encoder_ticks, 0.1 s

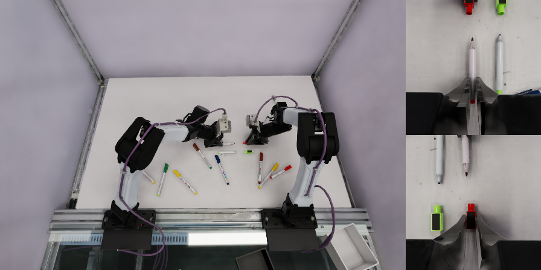R joints 0 116 67 -43 -56 -90, 337 -184 20, -2 82 -57, 100 0 -2, 12. L joints -38 121 71 2 40 33, 328 -61 24, 2 -82 -57, -100 -5 2, 8. Camera -171 6 960, 50 1 -87, 0 -100 -2
2053,3368,2812,1562,1416,1021,12,1620,3427,2852,2075,2501,2427,8

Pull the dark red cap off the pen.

2046,3379,2805,1566,1399,1000,0,1624,3457,2881,2074,2522,2441,0
